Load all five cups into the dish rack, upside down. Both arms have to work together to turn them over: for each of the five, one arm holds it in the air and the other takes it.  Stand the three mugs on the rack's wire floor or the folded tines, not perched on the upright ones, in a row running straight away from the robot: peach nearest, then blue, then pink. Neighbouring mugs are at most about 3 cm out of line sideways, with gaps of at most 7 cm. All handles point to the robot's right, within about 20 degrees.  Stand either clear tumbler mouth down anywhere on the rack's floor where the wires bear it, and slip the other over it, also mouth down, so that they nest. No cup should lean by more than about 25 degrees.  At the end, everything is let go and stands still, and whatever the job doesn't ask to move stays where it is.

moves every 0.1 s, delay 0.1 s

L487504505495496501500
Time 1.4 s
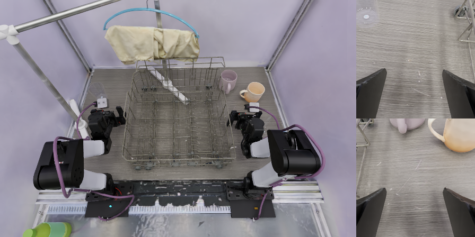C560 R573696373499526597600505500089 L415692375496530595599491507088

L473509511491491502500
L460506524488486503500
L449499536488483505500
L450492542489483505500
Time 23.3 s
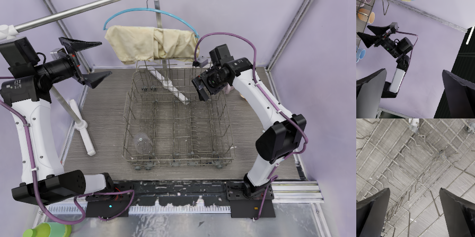C560 R533658381467584543579500562075 L439593364567522571494406534088

R572488535507517504495
R571490538508518503492
R571492539509518503495
R569498544509519503492
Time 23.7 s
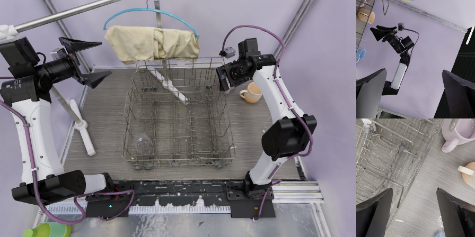C560 R557657391476581554590498543066 L439593364567522571494406534088

R568502550509519502495
R558508555510519502492
R549511558510519501495
R532516556510517500492
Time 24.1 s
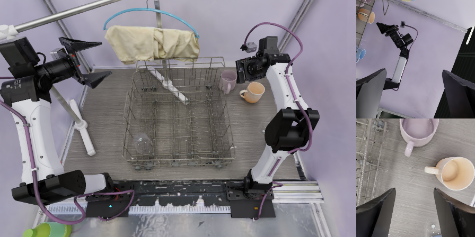C560 R576662404487578561597498524057 L439593364567522571494406534088

R520518556509516499495
R509518551509513499494
R503516547508512499500
R498514539507509499500
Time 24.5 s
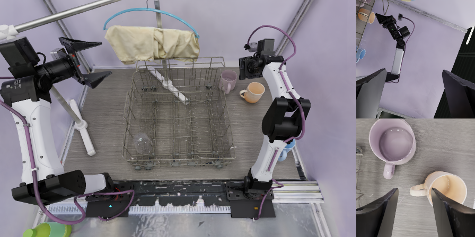C560 R581673417496576565599496511050 L439593364567522571494406534088

R492511534506506499500
R493503524505504500500
R497496517505503500500
R501490511505502500500
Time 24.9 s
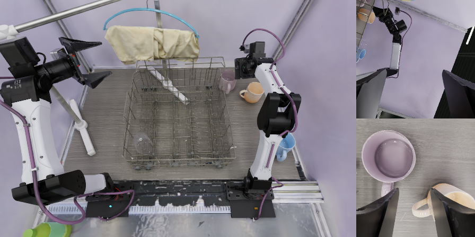C560 R579679423499576566600495508050 L439593364567522571494406534088

R502488510505502500500
R502489509504501500500
R502489507504501500500
R501491507503501500500
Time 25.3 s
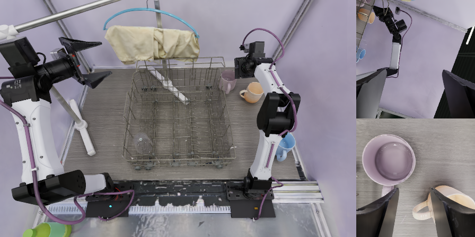C560 R579677424499574568600495507050 L439593364567522571494406534088

R500495504
R500498502
hold
R500504499
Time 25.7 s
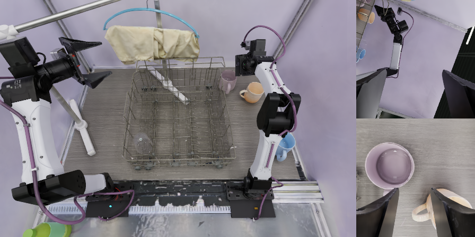C560 R579675426500572569600495506050 L439593364567522571494406534088

R500504499
R500503499
R500502499
hold
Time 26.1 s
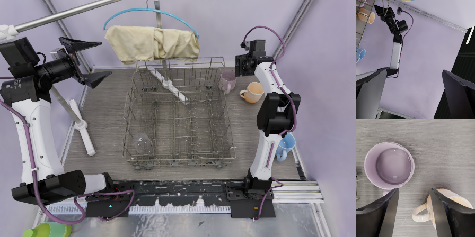C560 R579676426500572569600495506050 L439593364567522571494406534088

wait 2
R500506509501504500500
R500513519502507500500
R499520527503508500500
R495524530503508500500
R495525526503505500500
